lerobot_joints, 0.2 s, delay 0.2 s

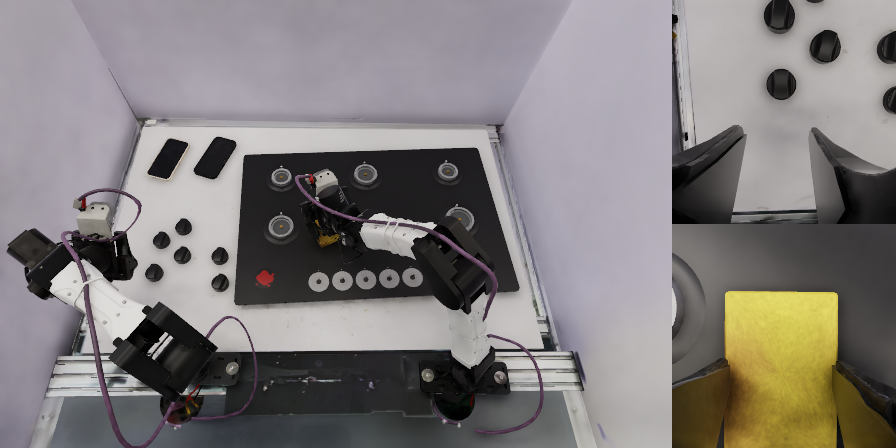R joints 44 116 72 1 11 10, 382 28 52, 65 36 -67, 48 -88 0, 70. L joints 59 63 52 -52 38 48, 192 462 172, 71 -1 -71, 1 -100 2, 46. Camera -166 5 992, 50 -1 -87, 3 -100 2
{"right_j1.pos": 43.5, "right_j2.pos": 116.1, "right_j3.pos": 71.9, "right_j4.pos": 1.1, "right_j5.pos": 10.9, "right_j6.pos": 10.5, "right_grip.pos": 81, "left_j1.pos": 59.1, "left_j2.pos": 63.3, "left_j3.pos": 52.5, "left_j4.pos": -51.8, "left_j5.pos": 37.7, "left_j6.pos": 48.3, "left_grip.pos": 53}

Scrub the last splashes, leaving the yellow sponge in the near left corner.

{"right_j1.pos": 42.7, "right_j2.pos": 117.0, "right_j3.pos": 72.9, "right_j4.pos": -2.8, "right_j5.pos": 9.9, "right_j6.pos": 9.2, "right_grip.pos": 33, "left_j1.pos": 59.1, "left_j2.pos": 63.3, "left_j3.pos": 52.5, "left_j4.pos": -51.8, "left_j5.pos": 37.7, "left_j6.pos": 48.3, "left_grip.pos": 54}
